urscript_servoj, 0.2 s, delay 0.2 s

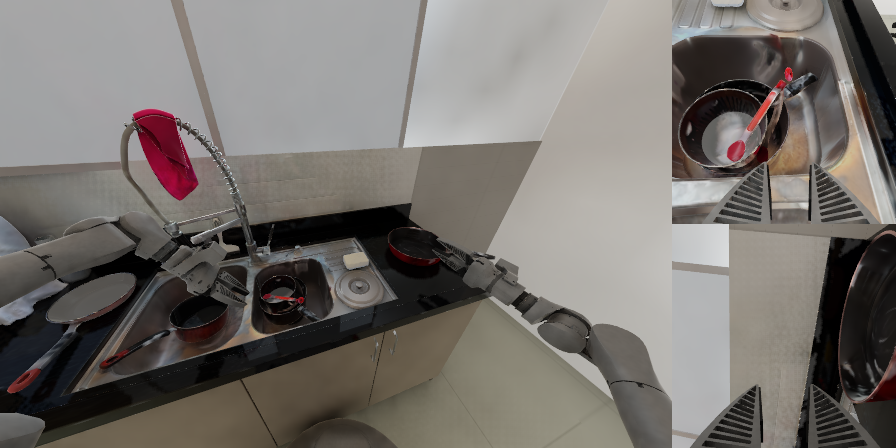R joints -54 -29 31 -77 99 -63 22, 600 -348 153, 84 53 11, 16 -6 -98, 44. L joints 27 83 28 -93 -30 16 -76, 464 331 42, 9 -55 -83, -97 -25 6, 39. Base. Camera 51 26 559, 87 0 -50, 0 -100 0
servoj([-0.9340, -0.5144, 0.5369, -1.3490, 1.7314, -1.1019, 0.3867]) # right
rq_move(161) # right
servoj([0.4760, 1.4409, 0.4953, -1.6244, -0.5265, 0.2795, -1.3335]) # left
rq_move(173) # left
set_base([0.000, 0.000, 0.0000])

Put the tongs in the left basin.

servoj([-0.6454, -0.8153, 0.1056, -1.0284, 1.5410, -1.2572, 0.8799]) # right
rq_move(158) # right
servoj([-0.2336, 1.1665, 1.2984, -1.5182, -0.4195, 0.1818, -1.3501]) # left
rq_move(169) # left
set_base([0.000, 0.000, 0.0004])
